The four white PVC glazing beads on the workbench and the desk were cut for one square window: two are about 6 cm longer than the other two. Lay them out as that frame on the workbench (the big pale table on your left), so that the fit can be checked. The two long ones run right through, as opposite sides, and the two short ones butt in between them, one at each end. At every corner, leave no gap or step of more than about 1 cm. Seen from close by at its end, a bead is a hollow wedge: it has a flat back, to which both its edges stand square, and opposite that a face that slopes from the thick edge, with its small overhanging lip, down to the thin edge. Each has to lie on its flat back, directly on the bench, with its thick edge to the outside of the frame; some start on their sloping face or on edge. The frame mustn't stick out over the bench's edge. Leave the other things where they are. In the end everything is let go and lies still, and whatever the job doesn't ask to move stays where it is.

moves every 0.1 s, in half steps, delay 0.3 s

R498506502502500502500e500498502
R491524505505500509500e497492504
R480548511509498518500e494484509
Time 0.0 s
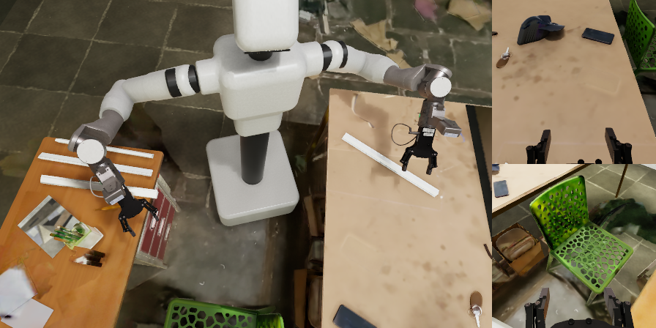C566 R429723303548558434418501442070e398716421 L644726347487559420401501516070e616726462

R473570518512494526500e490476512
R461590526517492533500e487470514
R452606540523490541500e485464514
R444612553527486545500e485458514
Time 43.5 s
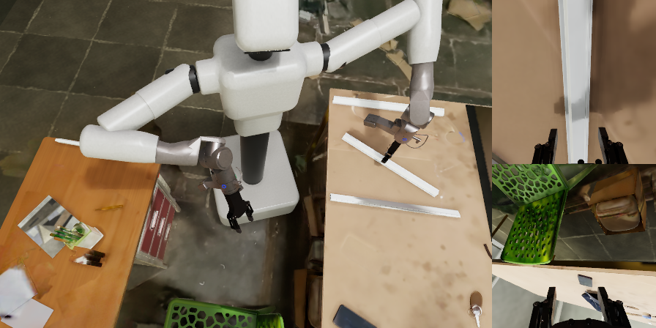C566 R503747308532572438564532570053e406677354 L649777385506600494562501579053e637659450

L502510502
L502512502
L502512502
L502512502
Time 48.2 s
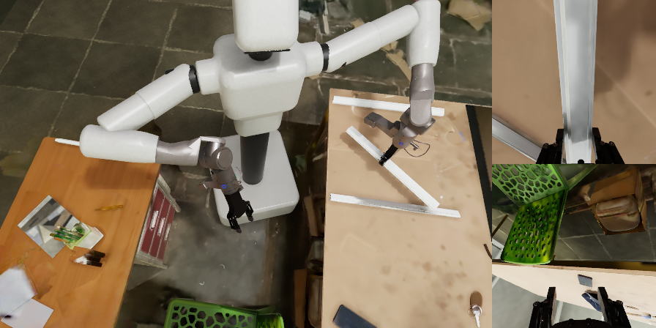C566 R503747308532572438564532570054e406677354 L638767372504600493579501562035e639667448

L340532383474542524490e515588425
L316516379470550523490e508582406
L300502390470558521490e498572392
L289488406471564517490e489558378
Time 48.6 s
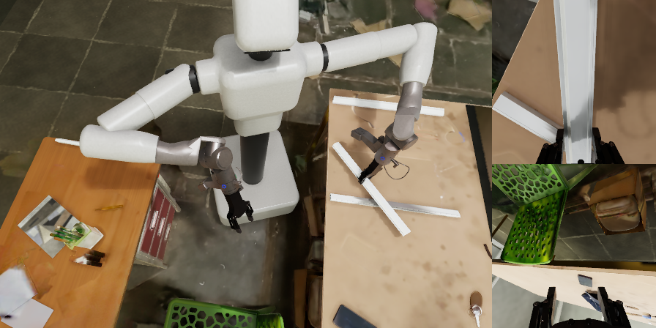C566 R503747308532572438564532570054e406677354 L612776352486596477589522539035e642682438

L290476425472566511490e478540370
L298470449473568505490e470520369
L318472472473566501490e463502376
L345476493476562498490e458488389
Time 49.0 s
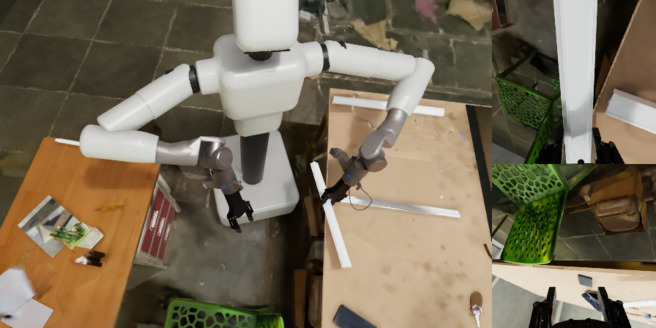C566 R503747308532572438564532570054e406677354 L570774332462587469592537491035e641694416

L375482507479556492490e458480405
L405488510483546491490e461478422
L433494511487534492490e467480444
L464498508493520495490e481486468
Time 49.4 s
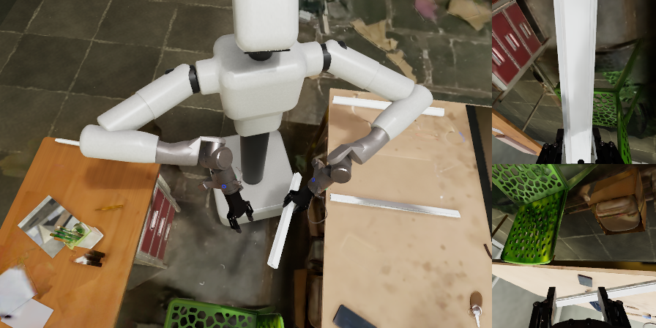C566 R503747308532572438564532570054e406677354 L537769329450582474578531446035e634694394

L487500504496508497490e492492486
hold
hold
hold
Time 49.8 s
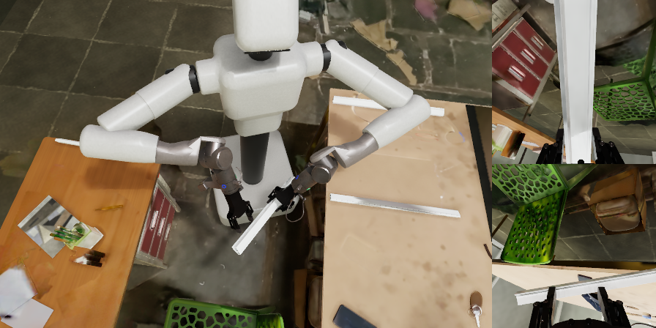C566 R503747308532572438564532570054e406677354 L528768331448583478569525432035e629692385

hold
R503508507507500497500e500500502
R510526526520504489500e498500502
R518546546536512478500e498502502
R530556562553520467500e498504502
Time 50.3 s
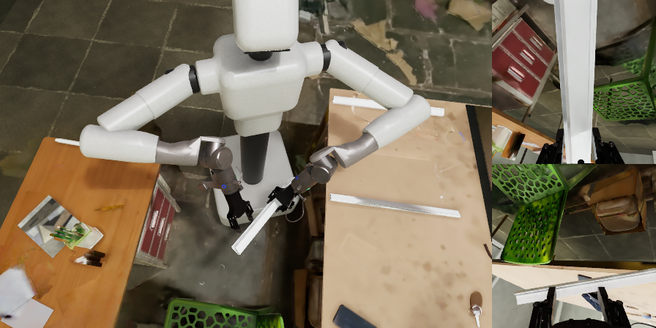C566 R504748309533573440564530571054e406677354 L528769331449583477569524432035e629691385

R539552566560528458500e497506504
R543540554561536452500e497506504
R545526532560544449500e497506504
R536512502553550450500e497506504
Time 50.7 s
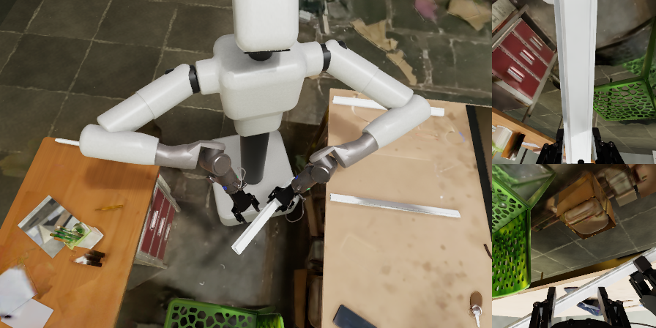C566 R511757322546581463575488565054e405678354 L528769331449583477569524432035e629691385

R525504476542552455500e497506504
R506502454533552461500e497506504
R493506446524548470500e497504504
R484508451516538480500e498504502
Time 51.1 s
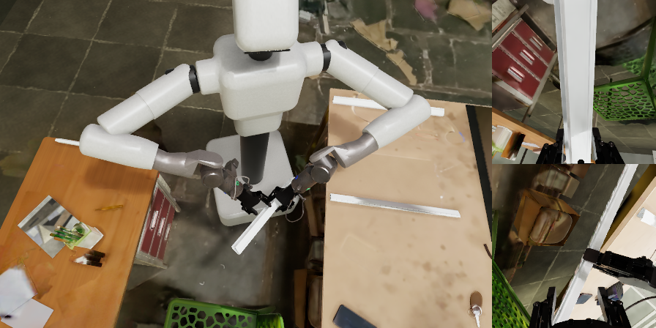C566 R520759325563573474577443529054e405678354 L528769331449583477569524432035e629691385

R487508471508522489500e498504502
R492506488503510496500e498502502
R494506499
R498504502
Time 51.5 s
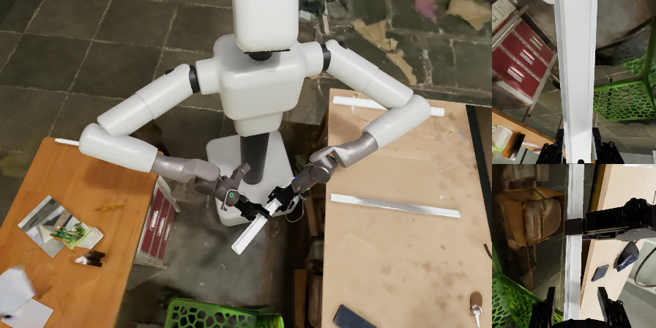C566 R519759314568563464567426496054e405679355 L528769331449583477569524432035e629691385

R498504502
R498504502
R498504502
hold
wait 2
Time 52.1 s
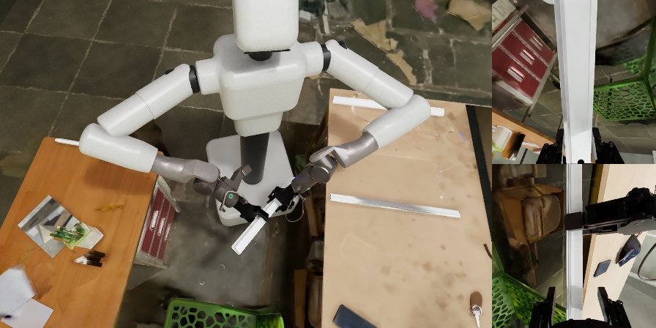C566 R519760314568564463567426495054e404679355 L528769331449583477569524432035e629691385

hold
R496500501
R493502503
R495500503
Re507480493
Re508480491
R502494498
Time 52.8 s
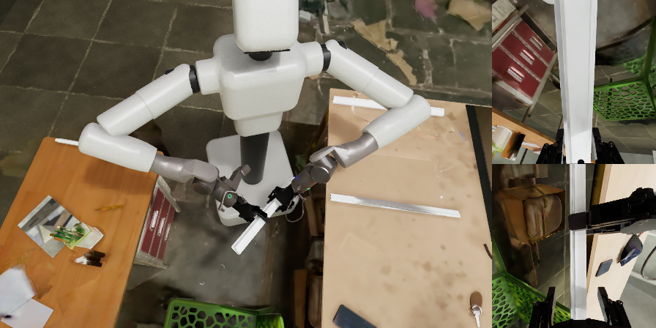C566 R518760314567564463567426494054e404679355 L528769331449583477569524432035e629691385

R502496498
R502496500
hold
hold
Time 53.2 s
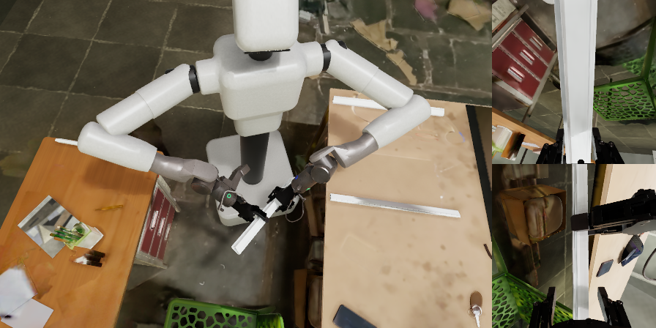C566 R517760315567564463567426494054e405677355 L528769331449583477569524432035e629691385

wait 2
R502500500500500500460
R502500500500500500460
R502500500500500500460
R500500500500500500478e505492495
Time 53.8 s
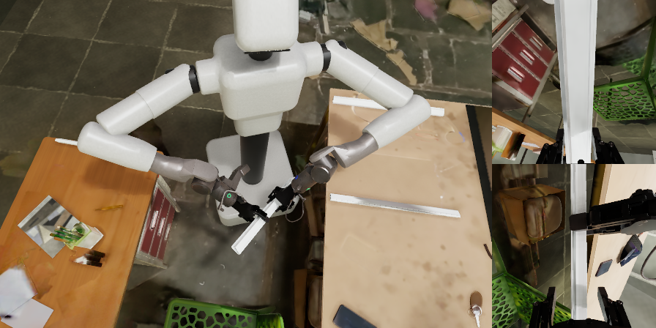C566 R517760315568564463567426494042e405677355 L528769331449583477569524432035e629691385

R500500500500500500483e505492495
R500500498500500500483
R500500500500500500483
L500500500500500500520
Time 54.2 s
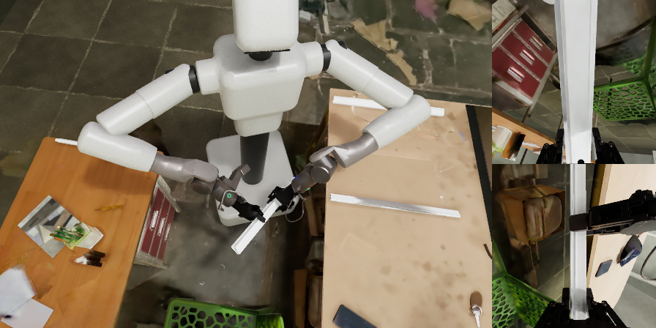C566 R518760315568564463567426494019e405676354 L528769331449583477569524432035e629691385

L500500500500500500520
L500500500500500500517
L500500500500500500505
hold
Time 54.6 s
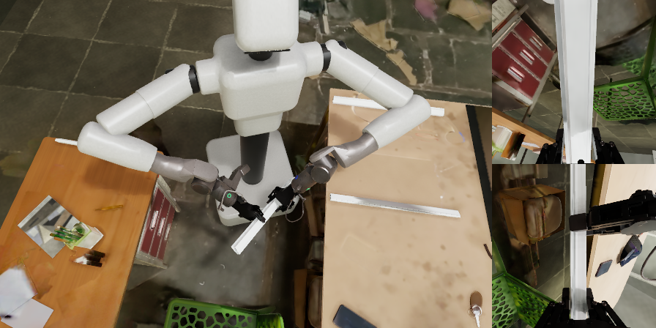C566 R518760315568564463567426494019e405676354 L528769331449583477569524432049e629691385

hold
R491502492502506500490e497500504
R461510477508516503490e485500516
R420520460515532505490e467502537
R379526447524548504490e454504557
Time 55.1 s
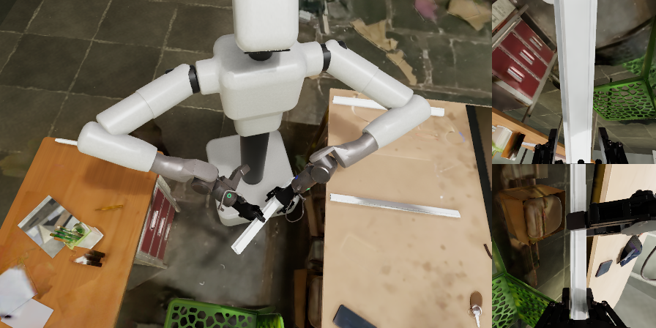C566 R517760314567564463567426493019e404676356 L528769331449583477569524432053e629691385

R347532447530560503490e446508576
R328536462537568498490e443516594
R324542488546576492490e445524608
R334544518552578483490e453534620
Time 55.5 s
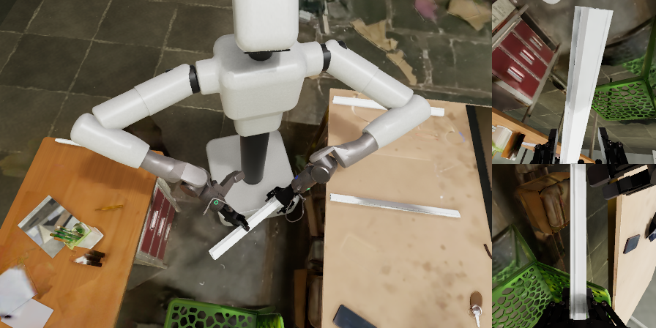C566 R495766306552573456562432460019e397677365 L528769331449583477569524432053e629691385

R360542547555578473490e463544630
R390542572557576461490e477552634
R435528580555570451490e491564634
R476512577551564440490e508570629
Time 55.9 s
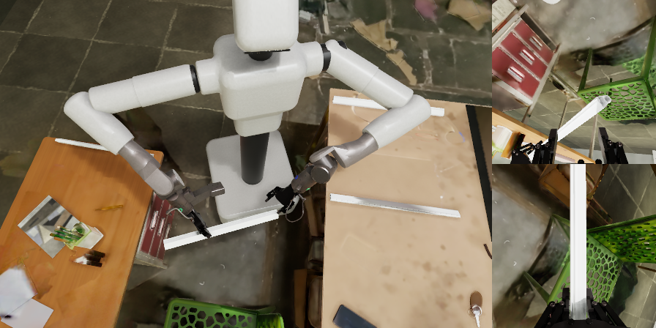C566 R463775310538584462519453414019e388684388 L528769331449583477569524432053e629691385

R510498569544556435490e522572618
R530484558538550432490e534572605
R543470542532542432490e541568590
R542462528523534439490e544560575
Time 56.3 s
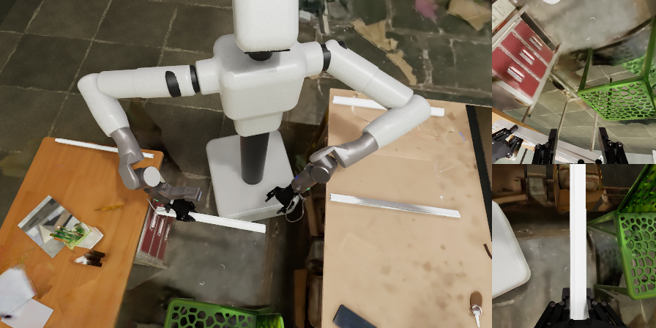C566 R457779327558577474465494407019e388696412 L528769331449583477569524432053e629691385

R538462517517526448490e541550558
R527468509511518461490e534536540
R516480503504510476490e520522524
R506492501502504490490e508510510
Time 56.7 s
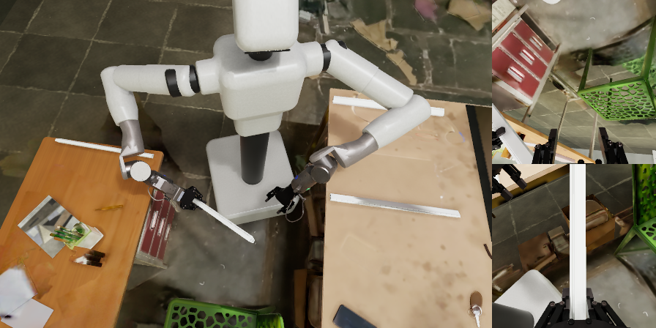C566 R466771334580552469449531420019e395707427 L528769331449583477569524432053e629691385

hold
hold
hold
hold
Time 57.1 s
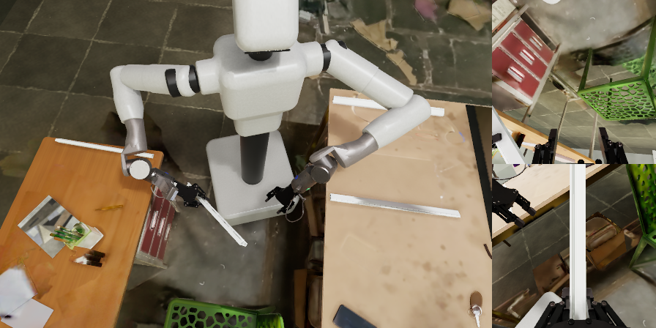C566 R468769335583544467449538423019e398711431 L528769331449583477569524432053e629691385

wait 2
L492496501502500502500e498500498
L465490500502498511500e490500486
L429480498506494521500e480498474
L405472500509490528500e468498462
L389466497511486530500e459496454
L383464498515482531500e450494449
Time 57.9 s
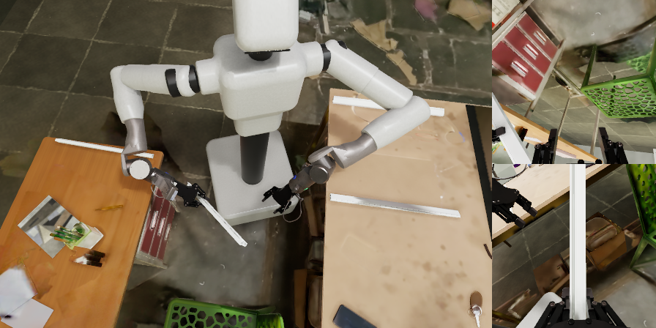C566 R468769335583544467449539423019e399711431 L521766331442579478568532434053e626691382

L383466494517478531500e442494447
L393474487520474528500e438492449
L405486486521470522500e435490452
L422496482520468516500e435488456
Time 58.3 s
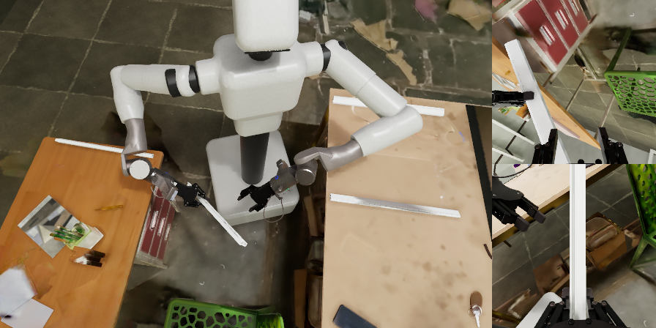C566 R468769335583544467449539423019e399711431 L496757330428565476566555449053e617690373

L438506485520468512500e435488462
L454514486517470505500e442488470
L468520488514476500500e449490477
L479518492510482500500e462492483
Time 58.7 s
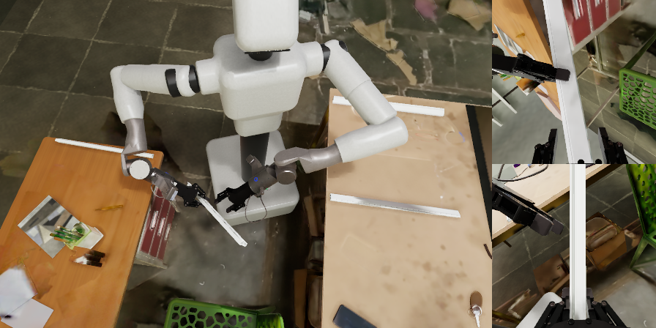C566 R468769335583544467449539423019e399711431 L479755326425558468566571475053e605689364

L493514493504488499500e477494490
L498508498e490496496
L502504498
L502504498
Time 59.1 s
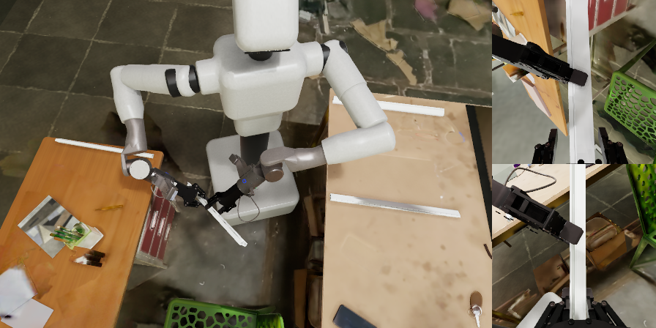C566 R468769335583544467449539423019e399711431 L474757324429560463568573489053e597687360

L504504499
L504504499
hold
hold
hold
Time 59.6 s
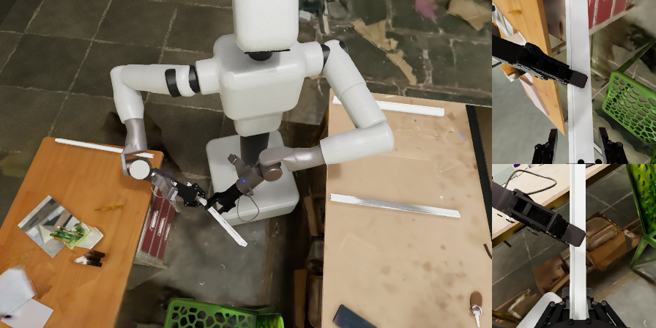C566 R468769335583544467449539423019e399711431 L474758324430561462568572490053e596687360

L500500498500500500460
L500500498500500500460
L500500498500500500460
L498498502500502500470
L498498502500502500470
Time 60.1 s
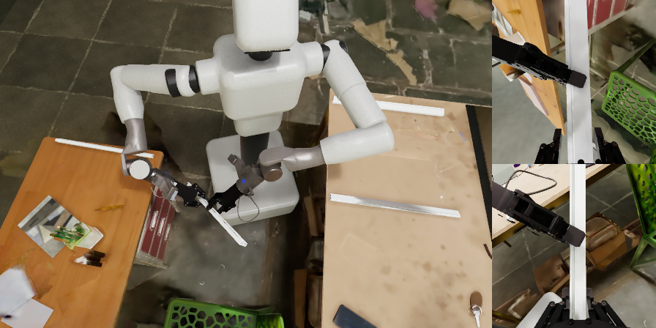C566 R468769335583544467449538423019e399711431 L475758324431561462569572491031e596687360

L498498502500500500470
hold
R500500500500500500537
R500500500500500500537
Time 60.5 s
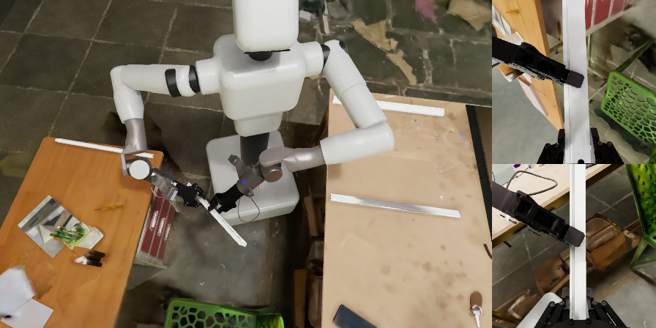C566 R468768335583544467449538423019e399711431 L475758324431561462569572490031e596687360

R500500500500500500530
R500500500500500500510
hold
hold
hold
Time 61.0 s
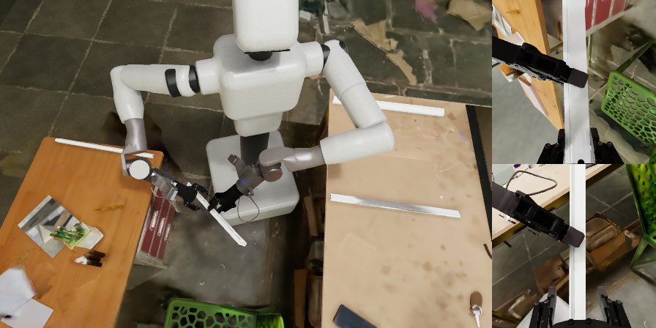C566 R468768335584544467449538423053e399711431 L474758324431561462569572490031e596687360

L508506499502500498490e506500501
L534522502506500491490e517496505
L572546504511500482490e532490512
L612564511517500471490e550484519
L646576521523498463490e560478527
L671574534527498460490e571474537
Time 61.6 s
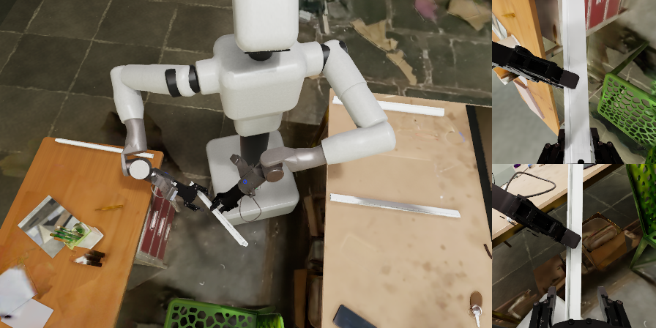C566 R468768335584544467449538423053e399711431 L480762325434567465573568493031e600685361

L694572552530500456490e577472546
L709560569534502455490e581472557
L716544590538502458490e582472567
L713524606539502460490e582472579
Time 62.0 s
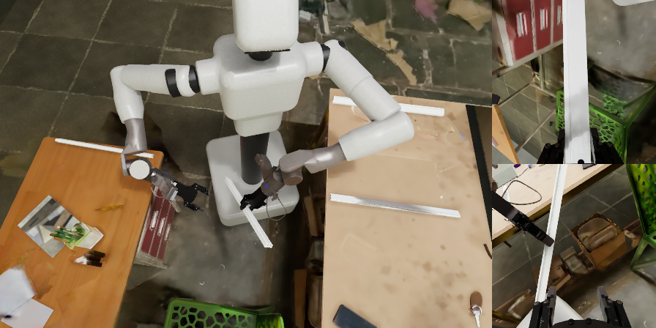C566 R468768335584544467449538423053e399711431 L514778333457588481590544503031e612681368

L702508622541506464490e576476586
L683492629539508472490e569480591
L662482630536510478490e560486596
L638474628533512483490e552492596
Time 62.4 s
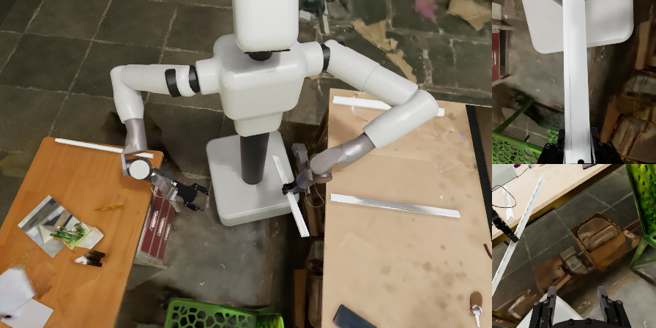C566 R468768335584544467449538423053e399711431 L557784355485598510599514507031e627676383

L615472620530514489490e542498595
L593472608525514494490e533502589
L571476592521514498490e524504581
L554480576516514501490e518506570
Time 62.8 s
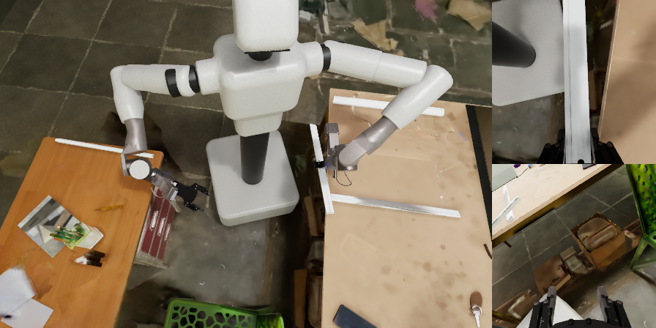C566 R468768335584544467449538423053e399711431 L587779382501594535600500498031e638674401

L538486559511512504490e512506559
L525492543508508503490e508506546
L514496525e503504527
L504498511e502502513
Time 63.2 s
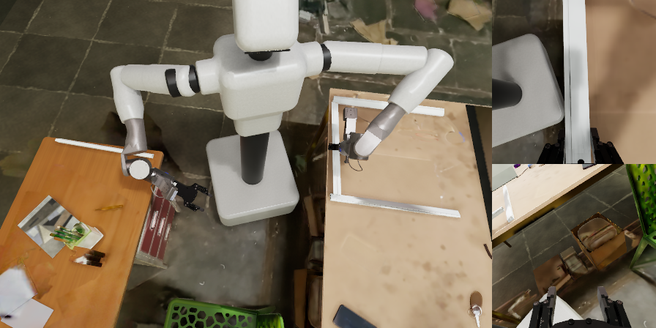C566 R468768335584544467449538423053e399711431 L599774397505589545599501487031e643675414

L501500504
hold
L499500504
hold
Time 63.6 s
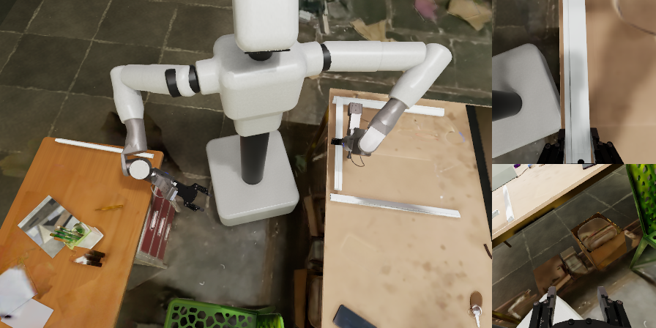C566 R468768335584544467449538423053e399711431 L601774400506588546599501486031e643675419

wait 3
L502504502
L502508502
L500510500
L500510498
L500510498
L500510498
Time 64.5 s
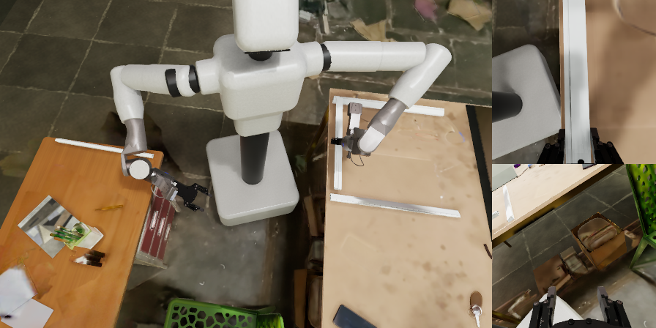C566 R468768335584544467449538423053e399711431 L601775401505588547599502486031e643676419

L500510498
L500510498
L500510498e498496487
L500510498e498496487
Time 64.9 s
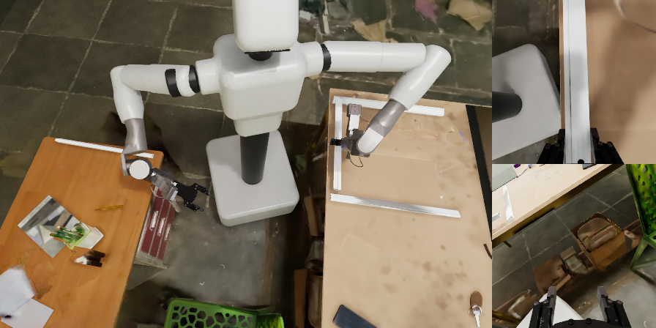C566 R468768335584544467449538423053e399711431 L601777401505588547599502486031e643676418

L502510498
L502510498
L502510498
L500510498
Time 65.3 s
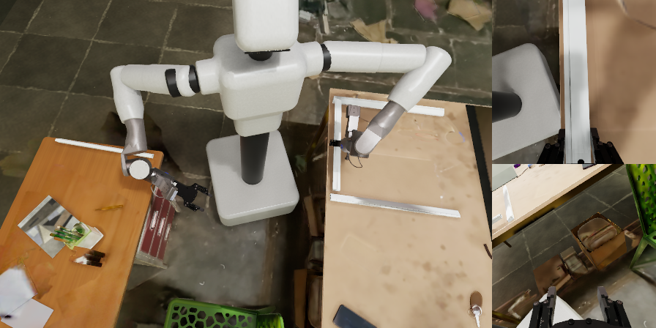C566 R468768335584544467449538423053e399711431 L600779401505588547599502486031e643676417

L500510498
L500510498
L500510498
L500510498
